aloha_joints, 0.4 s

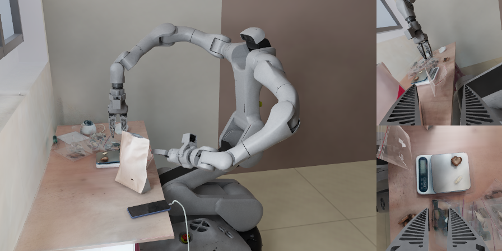R joints 29 -42 -138 -82 54 -30 50, 324 -265 95, 7 14 -99, 97 -25 4, 45. L joints 57 74 60 -90 -33 -43 -41, 196 106 118, 22 -92 -32, -89 -5 -46, 103. Base. Camera 664 1619 834, -34 -88 -34, -93 36 0
[0.996, 1.295, 1.050, -1.563, -0.581, -0.745, -0.710, 0.86, 0.510, -0.731, -2.404, -1.427, 0.939, -0.530, 0.865, 0.37, 0.000, 0.000, 0.000]

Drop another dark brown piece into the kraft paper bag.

[0.996, 1.295, 1.050, -1.563, -0.581, -0.745, -0.710, 0.87, 0.565, -0.806, -2.519, -1.514, 0.732, -0.306, 0.927, 0.38, 0.000, 0.000, 0.000]
